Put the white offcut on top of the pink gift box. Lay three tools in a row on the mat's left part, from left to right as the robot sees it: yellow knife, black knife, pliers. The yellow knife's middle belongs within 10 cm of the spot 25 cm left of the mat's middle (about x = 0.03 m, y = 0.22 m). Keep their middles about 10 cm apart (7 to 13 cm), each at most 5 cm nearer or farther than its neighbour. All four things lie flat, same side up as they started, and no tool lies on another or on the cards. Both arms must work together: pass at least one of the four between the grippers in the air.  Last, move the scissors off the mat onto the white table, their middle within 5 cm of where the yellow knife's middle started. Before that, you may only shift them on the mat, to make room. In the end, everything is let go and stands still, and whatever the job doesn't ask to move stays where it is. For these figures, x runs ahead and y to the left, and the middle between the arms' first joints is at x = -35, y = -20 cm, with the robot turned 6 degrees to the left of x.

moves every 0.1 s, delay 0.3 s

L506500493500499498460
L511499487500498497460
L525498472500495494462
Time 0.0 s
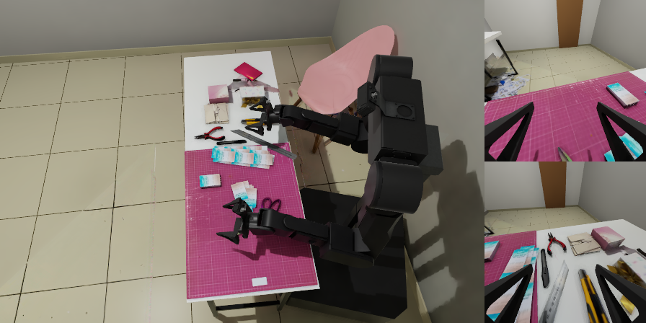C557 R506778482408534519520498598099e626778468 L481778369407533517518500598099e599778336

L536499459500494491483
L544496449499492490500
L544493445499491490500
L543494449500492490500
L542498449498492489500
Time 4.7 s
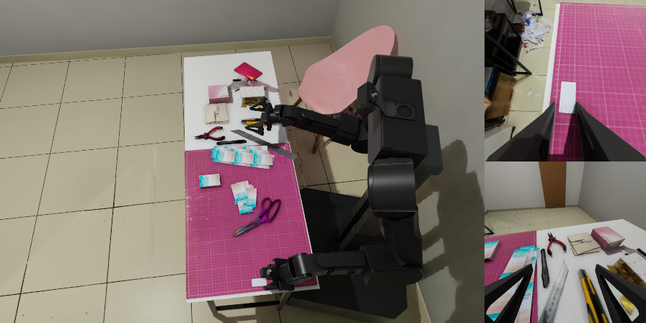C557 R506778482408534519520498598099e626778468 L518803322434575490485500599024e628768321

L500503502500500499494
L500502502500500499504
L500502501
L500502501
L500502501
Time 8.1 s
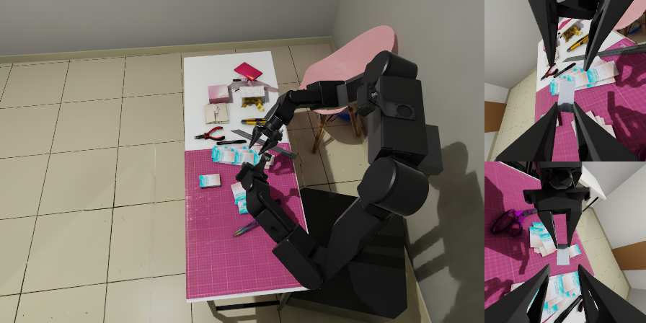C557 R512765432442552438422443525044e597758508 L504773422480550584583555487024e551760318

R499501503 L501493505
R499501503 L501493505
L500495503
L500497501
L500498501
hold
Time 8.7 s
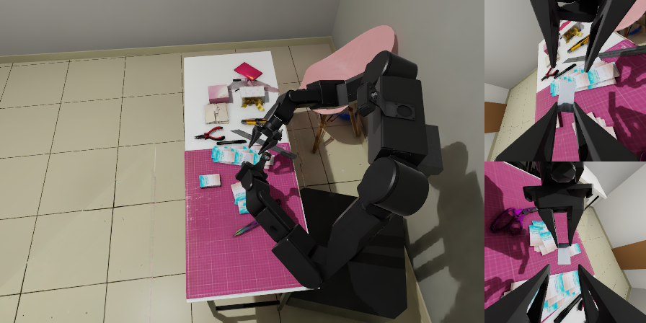C557 R511766433442553438422443525044e597758508 L504772423480549585582555487024e551760319

hold
R495505494
R491509489
R489510487
R492505484
R493503487
R494504489
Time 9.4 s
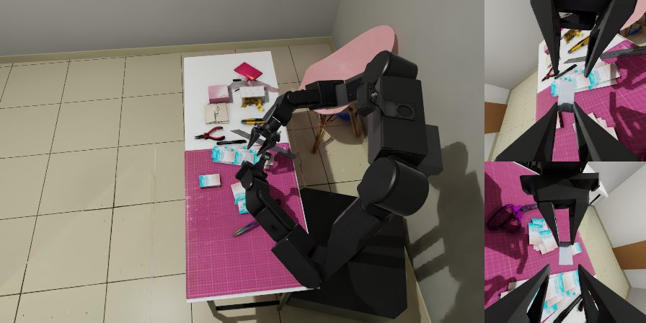C557 R509769432442554438421443524044e596758507 L504771424480549585582555487024e551760319

R494504489
R495503488
R494503489499499500500
R494502489
R495501491
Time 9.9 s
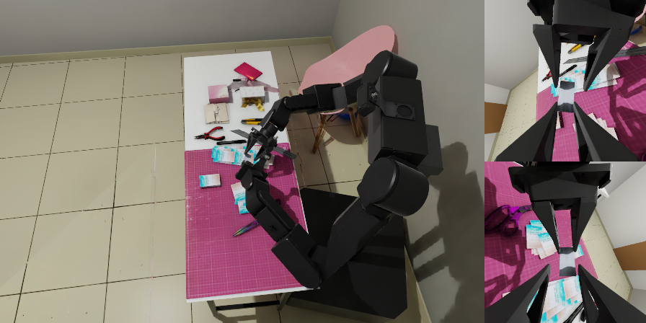C557 R507772429443554438421444524044e593760504 L504771424480549585582556487024e550760319

R497502491
R498501492499500501474
R498500493499500500474
R499499493500500500485
R500499493499499500494
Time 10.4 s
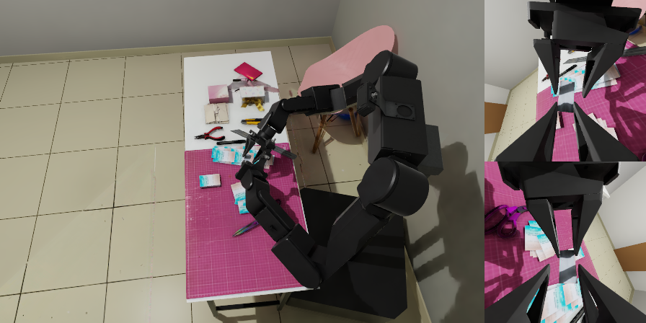C557 R505773428443553438421444524033e592760503 L504771424480549585582555487024e550760319

R501499492499499500494
R501499493499499500494
R501499493499499500504
R501499494
R501499493
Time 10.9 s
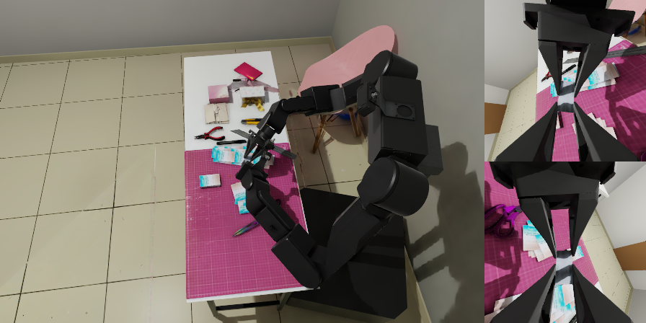C557 R505773428442554438421443525024e591760503 L504772424481550585582555486024e550760319

R501499493
R501499494
R501499494
R501499494
R501499494
R501499494 L500500500500500500526
R501499494 L500500500500500500526
R501499495 L501501499499500500518
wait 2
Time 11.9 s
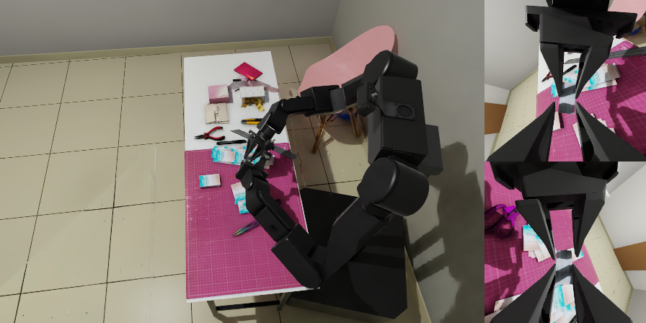C557 R505772426443553438421444524024e591760502 L504771424480549585582556487048e550760319

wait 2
R500501501 L501499495
R500501502 L502497491
R500502513499502500500 L503490479498500501508
R500503524499503500500 L503486465496500502508
R494505549497513498500 L499487461493500504505
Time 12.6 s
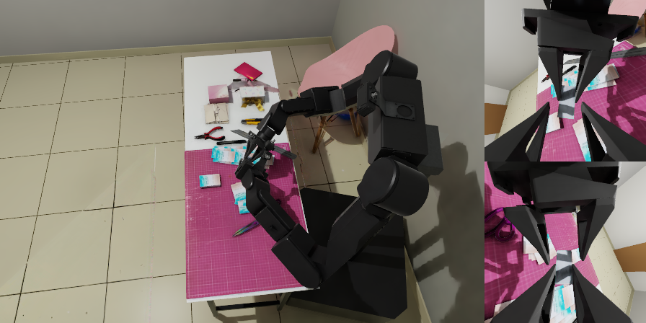C557 R505772426443553437421444524024e592761502 L505770424482548586582556486049e551759317

R488506568495521496500 L498490466491501504500
R483505576491527494500 L499493481494501503500
R478503579489531493500 L495493489496500503500
R476500580489533494500 L497497495
R476501580489533494500 L497499496
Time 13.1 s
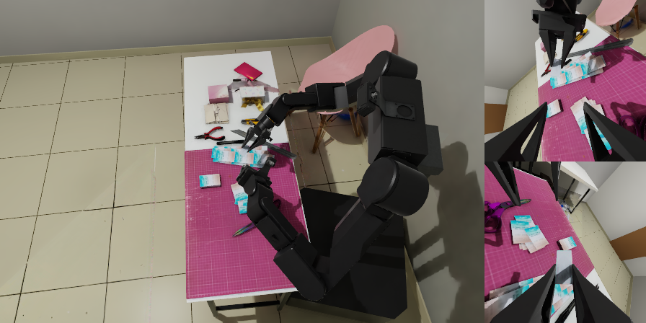C557 R501771445431548446428449547024e599760506 L506765411481556581580557479056e551754309

R477501577487532494500 L498500496
R477501574486532495500 L499501496
R477504570486532495500 L498501496
R476506570486532495500 L499501496
R474510570487532496500 L499501496
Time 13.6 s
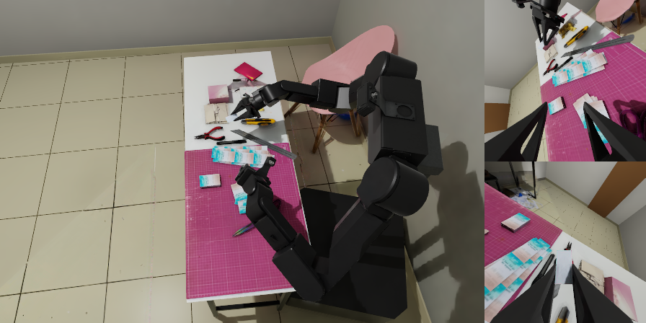C557 R488771487414550486468472590024e602762503 L505764410481557580579557478056e549753308

R475515571487532497500 L499500498
R479523568487531495500
R481525566487529495500
R485518549490522496500
R490513534493515497500
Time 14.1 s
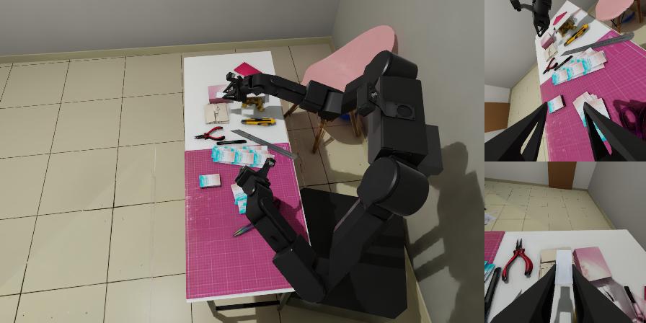C557 R478777518419555518516491598024e594764498 L505764409480557580579557478056e549753308

R495508515497507499500
R497504505498503499500
hold
R498497501
R498496502
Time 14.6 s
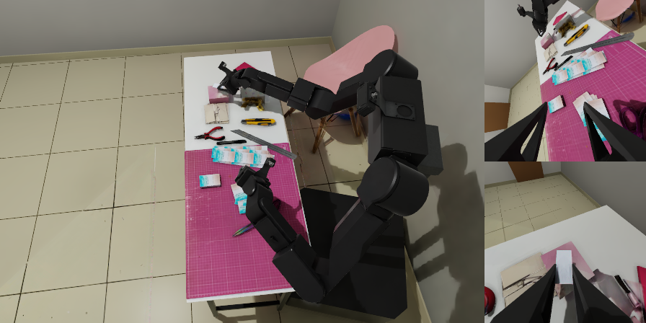C557 R474783532427561530537499593024e584761497 L505764409480557580579557478056e549753308

R498496502
R498497502
hold
hold
hold
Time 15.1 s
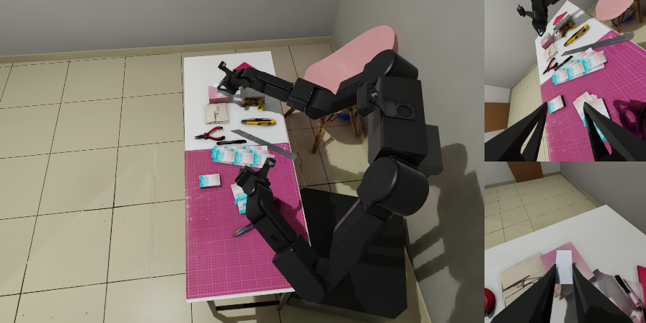C557 R474782533427561530538500593024e584761496 L505764409480557580579557478056e549753308

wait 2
R500504501
R499509503
R500516504
R501520505500499499500
R501516503500499498520
R502511503500500498520
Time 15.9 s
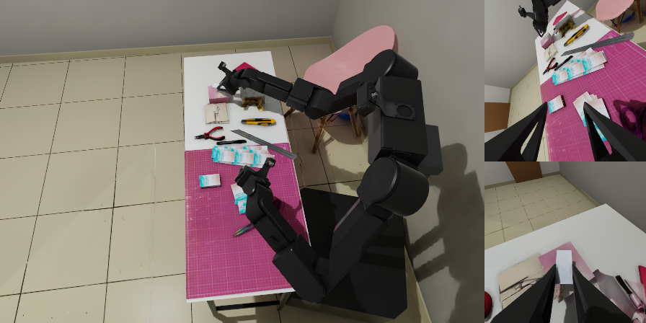C557 R473786534427561530538500592024e583761496 L505764409480557580579557478056e549753308

R500502502501500500514
hold
R504493499
R508487497
R521480488501497501517
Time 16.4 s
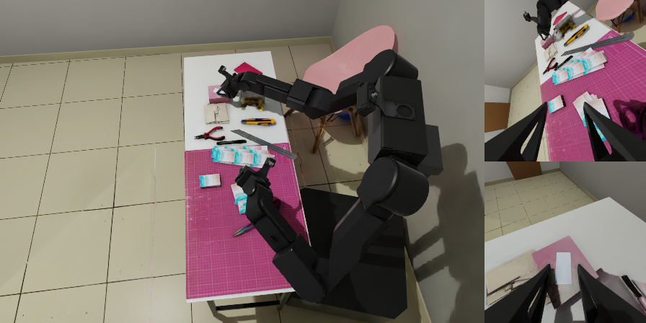C557 R474790534427562530538500592043e584762496 L505764409480557580579557478056e549753308

R536480481501496500517
R552489472501494499510
R556489466501491499500
R559489462501490499500
R560488462501490500500
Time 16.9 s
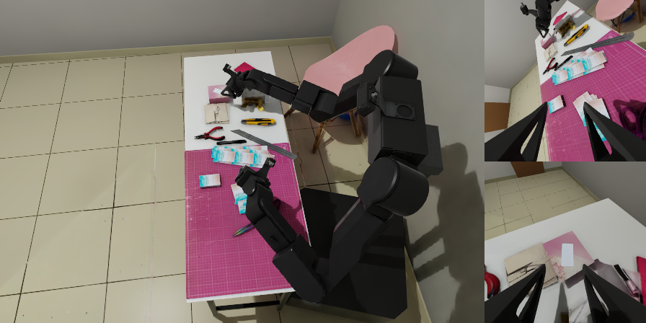C557 R485784527428564526534500594059e594766494 L505764409480557580579557478056e549753308

R560489463501490500500
R560491463502490499500
R553500467502489498500
R547509471501489498500
R536523481501490497500
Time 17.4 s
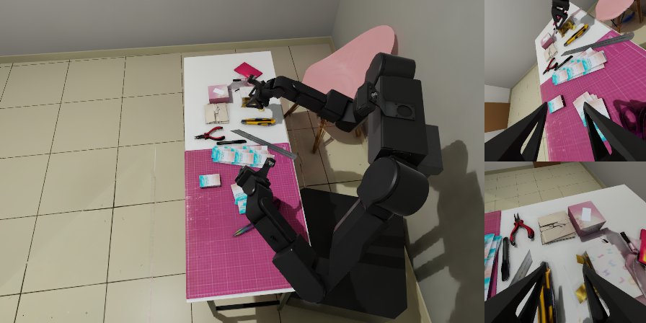C557 R512782507427567513519501598059e620771489 L505764409480557580579557478056e549753308

R529534487501491496500
R520530492500493496500
R516528494500495495500
R510516496500496497500
R508509498500497498500
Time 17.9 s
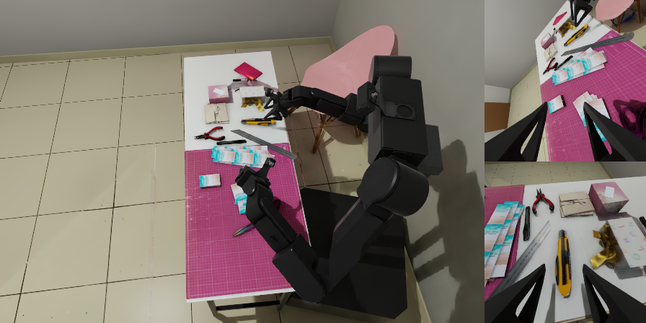C557 R526791497428569503504500600059e637770487 L505764409480557580579557478056e549753308

R507505500
R507505499
R507505499
R507505499
R505504499
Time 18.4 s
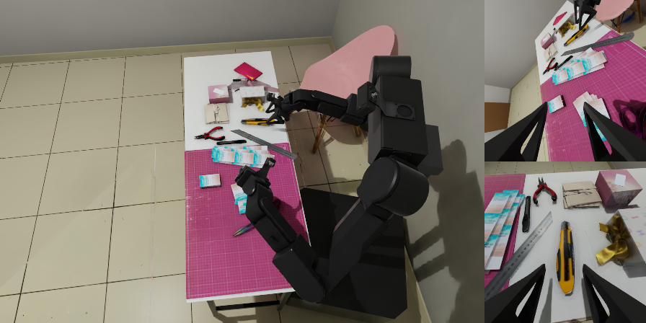C557 R527794496428569502502500600059e639769487 L505764409480557580579557478056e549753308

R502502499
hold
hold
hold
hold
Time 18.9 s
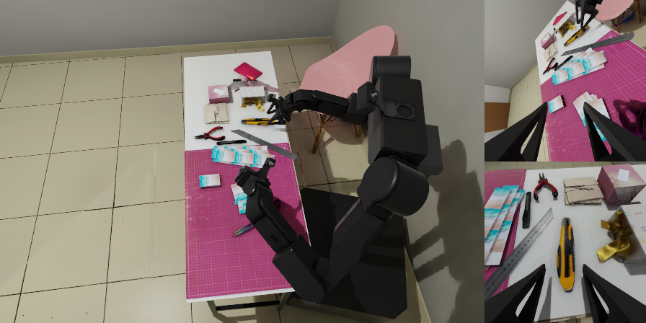C557 R529795496429570501501500600059e640769488 L505764409480557580579557478056e549753308

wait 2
R495505500500501499500
R491509500
R487509500500502500500
R487502501
R488500499
R490503497
R489505497
R489502496
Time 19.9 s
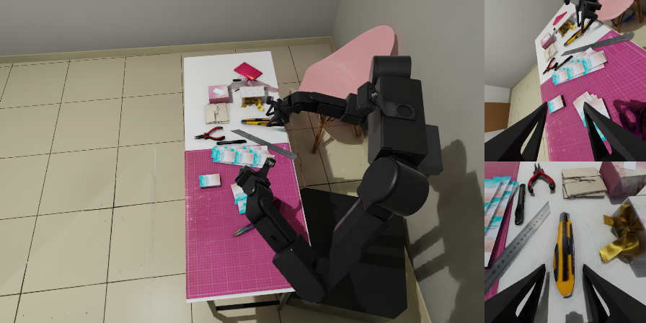C557 R527800497431572501502500600059e639769489 L505764409480557580579557478056e549753308

R490502496
R491503497
R492502497
R492499497500501501460
R492498497500501501460
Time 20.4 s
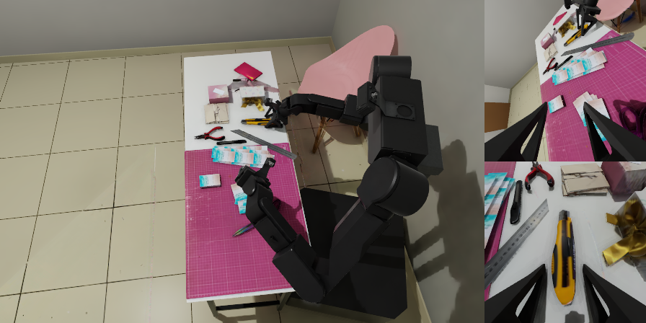C557 R526803497431572502502500600059e638769488 L505764409480557580579557478056e549753308

R492498498500501501464
R493497498500501501475
R493497498500501501475
R495498498499501501475
R497498499
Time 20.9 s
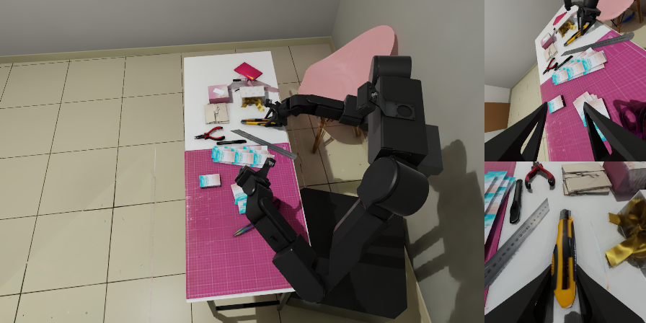C557 R525803496430572502502499600035e637770488 L505764409480557580579557478056e549753308

R498498500
R498498500
R499498500
R499498501
hold
hold
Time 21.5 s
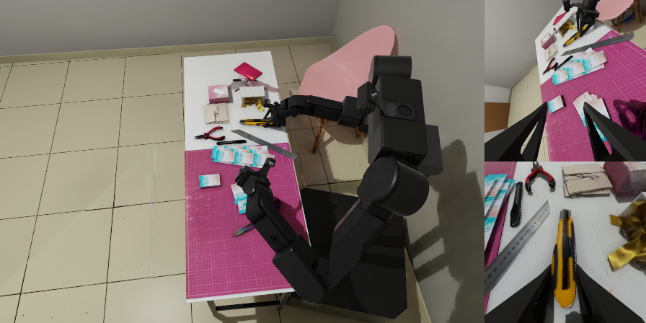C557 R524803496430571502503500600035e636770487 L505764409480557580579557478056e549753308

R499492499501498501490
R499485498502497501490
R496466488506488505490
R492450479509478508490
R488446464514470510490
R484450452517465512490
R483459436516462512490
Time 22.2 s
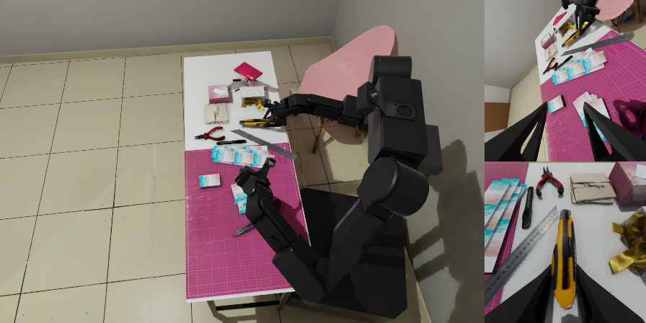C557 R523795490428569494488496599035e634769490 L505764409480557580579557478056e549753308

R483464434516463511490
R483470433516464511490
R482473431516463512490
R484482432515465510490
R483487435514467509490
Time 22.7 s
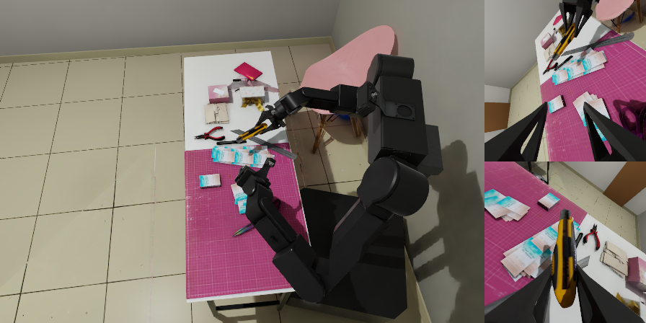C557 R514776461428560466437464569035e619763502 L505764409480557580579557478056e549753308

R488494449509475506490
R492497462505483504490
R498503484503493501490
R500504495
R502503499
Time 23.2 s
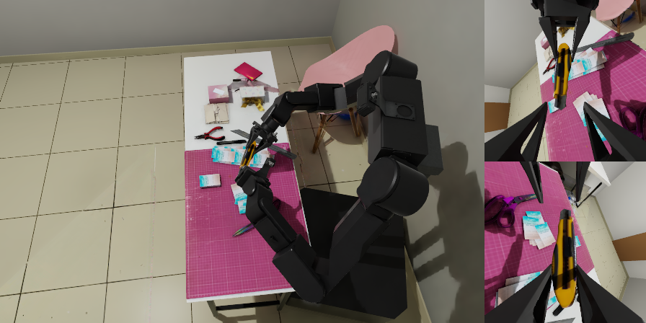C557 R507769433441559445421442522035e594760504 L505764409480557580579557478056e549753308

R502503499
R502503499
R502503499
R502503499
R501502499
R501502499
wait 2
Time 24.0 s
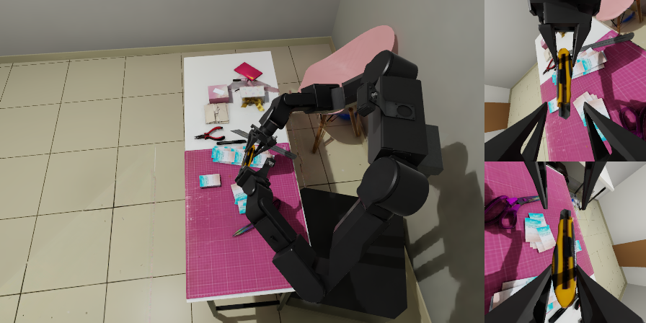C557 R507770432442560445421442520035e591760503 L505764409480557580579557478056e549753309

hold
L497507511
L494513521501500501500
L494516528
L497515528
L496511516
L498506508
L499503504500500500460
L500501504500501500460
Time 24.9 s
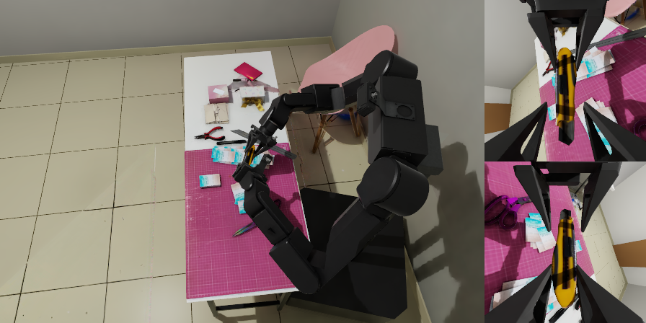C557 R507770432442560445421442520035e591760503 L502770418480557580578558478056e548756315

L501501504500501500464
L500500504500500500479
L500500504500500500479
L501499504501501500479
L501499504
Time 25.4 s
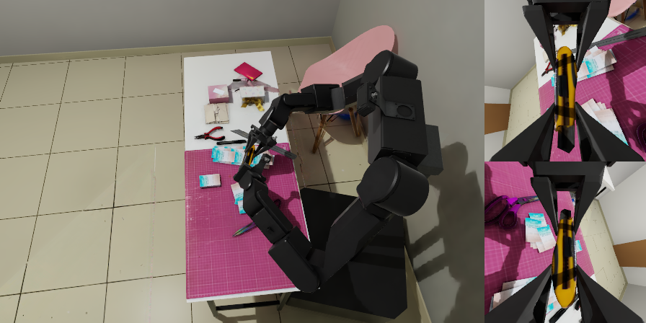C557 R507770431442560445421442520035e591760503 L502770418480557580578558478029e547756315

L501499503
L501499502
L501499502
L501499502
L501499502
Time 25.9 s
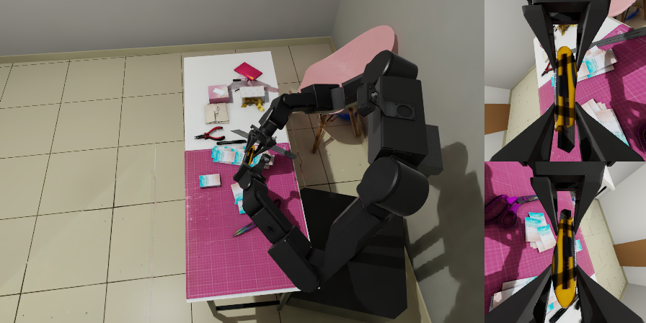C557 R507770432442560445421443520035e591760503 L502771418480557580578558478029e547756316

L501499502
L501499502
R501499500500499500526 L501499502
R501499500500499500526 L501499502
R500499500500500500523 L501499502
R500500501500500500505 L498500497
L497500495
L498500496
L499500497
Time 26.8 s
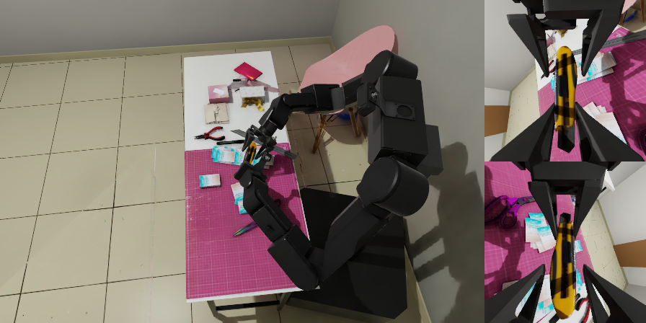C557 R507770431443560444421443520060e591760503 L503771420481556580578558477029e547756317

R502498503 L499501497
R504495505 L498501496
R509491514500502499500 L496501489500498500490
R512488525499505499500 L494501482500497500490
R505499538496515497478 L490504464502489497490
R500513542493522493478 L490507452504483494490
R493528541489527489488 L494513440505474490490
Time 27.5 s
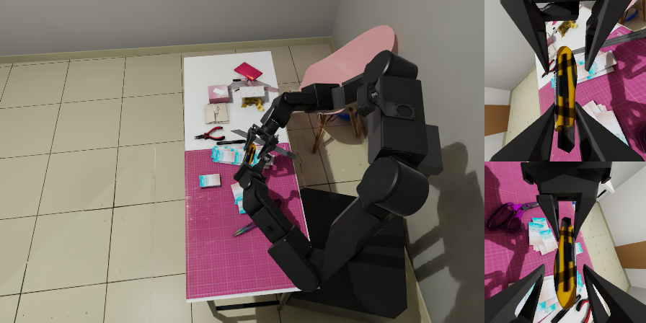C557 R510765433443559443420444522060e594760504 L501770417479556580578559479029e550756313

R484535545487532487500 L493513437507468489490
R482540543485534486500 L494511437509467489490
R483540537483533487500 L495511437509467488490
R488540534483533486500 L492510436508466489490
R490541534484534486500 L493509438508466489490
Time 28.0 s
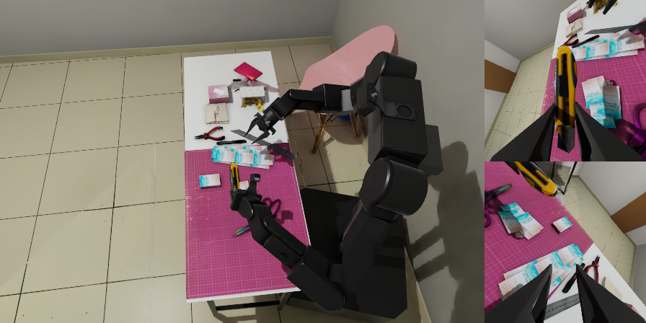C557 R504775453428560464436463567037e606765500 L493773389450552569585546526029e568758302

R495538525485531488500 L494513441509466489490
R499537520487527489500 L495517446510467490490
R501529514492518492500 L496526448511467489490
R502521510495511494500 L495532446510466488490
R503512508498506496500 L496540449510465487490
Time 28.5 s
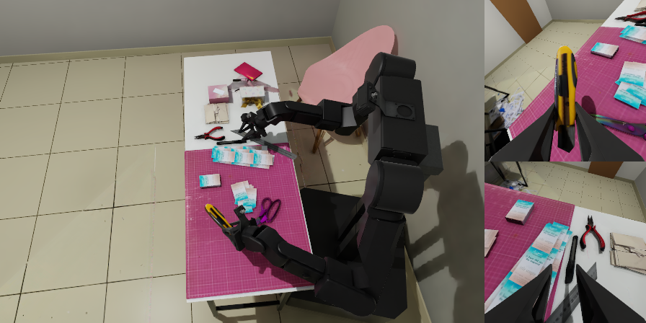C557 R498790467427567487478495597037e609773485 L485777356425556536557526578029e587763302

R503508506500503498500 L497542454510465487490
R503507504 L499541470509470489490
R503507504 L496535483508476492490
R503507503 L497526495506486495490
R504507503 L498520499503493497490
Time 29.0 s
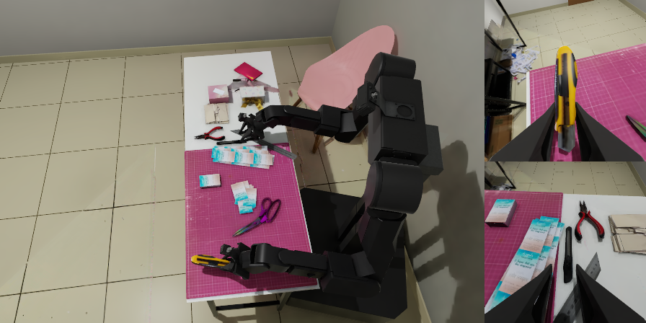C557 R498793469429569490486500599037e609775479 L483794331427568499504506600029e594771315

R503506502 L501513500501497499520
R502504502 L500508502501499499520
L500503502501500500518
L500502502
L502503502
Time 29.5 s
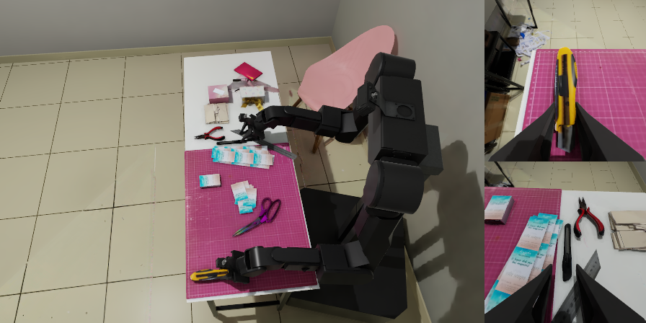C557 R499795470430570491487500599037e610775479 L482801329430571493490501600046e593774323

L502503502
L502504502
L502503502
L502503502
L501502501
L501502500
hold
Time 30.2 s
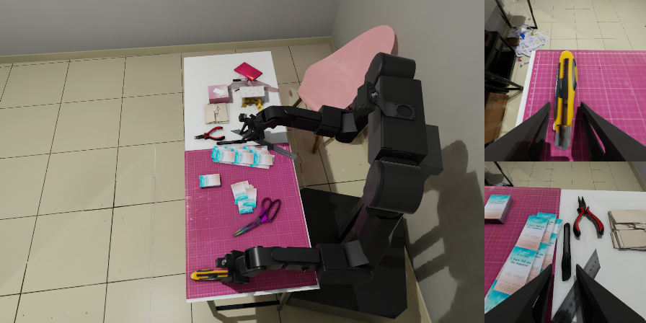C557 R499795470430570491487500599037e610775479 L482801329430571493490500599047e593775323

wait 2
R495506501500500499494
R490510501500500499494
R487511501500500499495
R486505500
R487501499
R490502498
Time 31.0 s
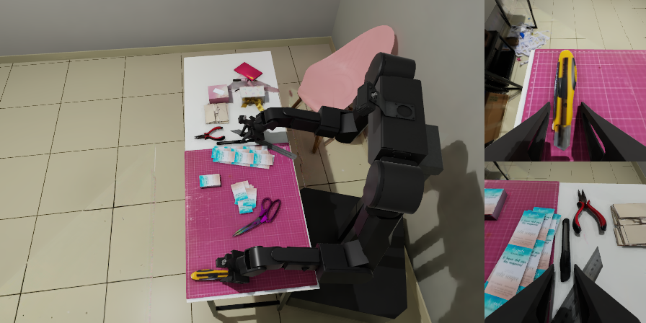C557 R499801471431572492489501599031e610775479 L482802329430571493490500599047e593775323

R491502497
R491501497
R492501497
R494503497
R495502496500499500469
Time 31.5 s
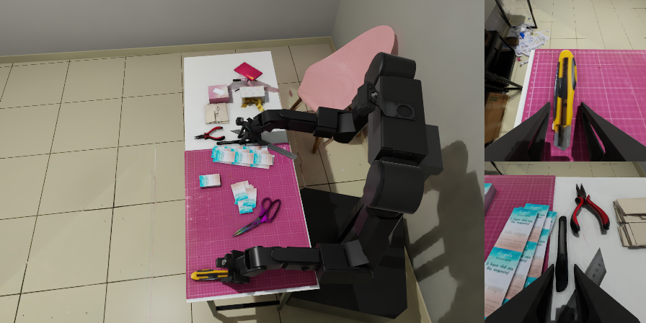C557 R496803472431572492490500599031e608775479 L482802329430571493490500599047e593775323

R496502496500499499469
R496502500500499499481
R497502500501499499481
R497502500501500499481
R499502499
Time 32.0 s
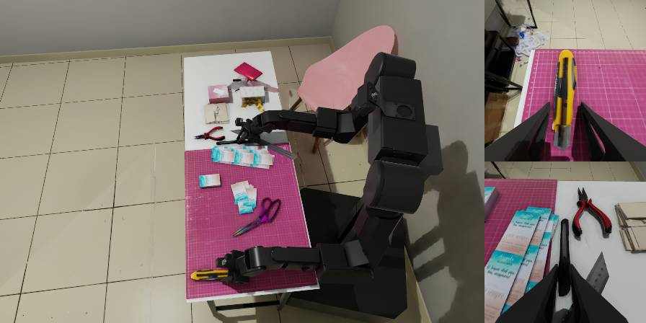C557 R495803471429570491489501599019e607775479 L482802329430571493490500599047e593775323

hold
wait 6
R500498499 L503493500
R500495499 L506487501
R500485497502495501490 L510471507499505502500
R500475495503492504490 L513460513497509504500
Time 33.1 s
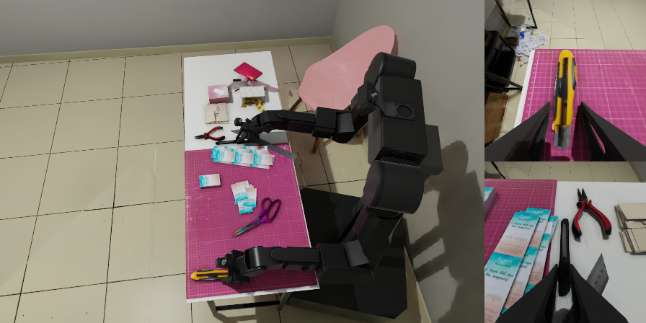C557 R494803471430571492489500599019e606775479 L482802329430571493490500599047e593774323

R501465492506486507490 L510453524494519508500
R501456493508482510490 L505449532492528511500
R502456490510480511490 L505454539491533511500
R502457485510480512490 L507459543490535512500
R503460478510479512490 L511470548490535512500
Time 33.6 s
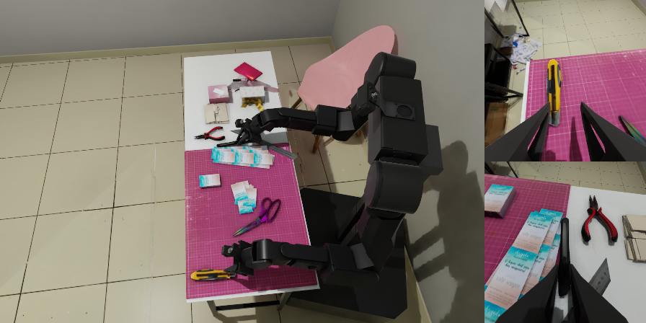C557 R497797466431570483471494596019e606774483 L486786339426566507514505599047e595772317

R504462475509478512490 L514478551490535511500
R505464475510478511490 L517486555490536510500
R506464476510479511490 L516485557491536511500
R506466474510479512490 L513483556491535512500
R507469473510479512490 L513484556491535513500
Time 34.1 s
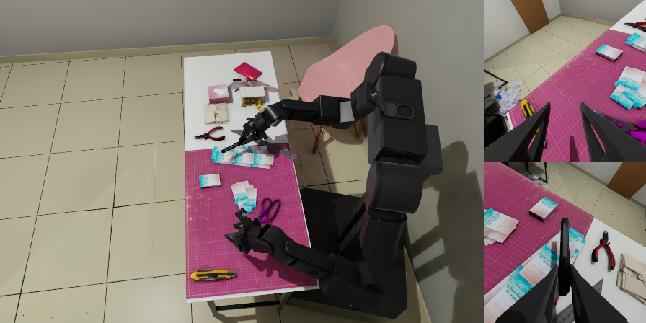C557 R500785455430564468441475577019e605769494 L492774364431556545566525570047e588764303

R509474471510478511490 L514486555491535512500
R509477470510478511490 L513487554490534512500
R509480471510480510490 L511490550491532511500
R509482472509481510490 L510490548492530510500
R508484479506485508490 L506494535494521508500
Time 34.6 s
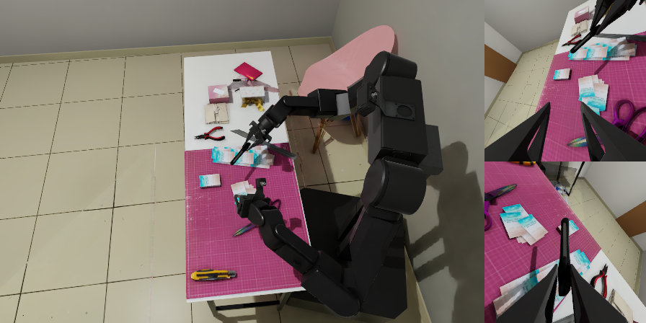C557 R504776440436560452423455546019e599764500 L501768394459553574587548514047e569757301

R506487487505490506490 L505493528497515505500
R503490496503495504490 L503499511497507502500
R501491500501497503490 L498499504
R501491502501498503490 L498499500
R500492503501499503490 L498499500
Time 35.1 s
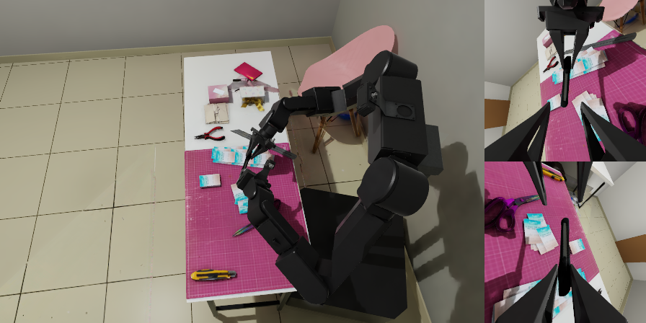C557 R507773430442560445420445525019e593761502 L505765409480556580580557480047e552754307

R501492502 L498498500
R501492502 L498498500
R500494501 L498499500
R500496501
R500498500
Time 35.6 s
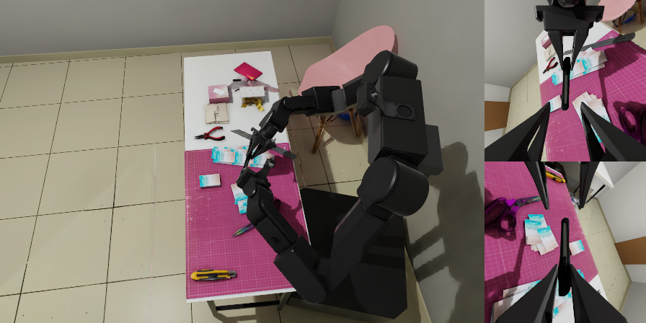C557 R507772430442559445421444524019e592761502 L505765409480557580580557480047e551753308

hold
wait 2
L497507511
L494514522501501500500
L495516529503502498500
L496516526
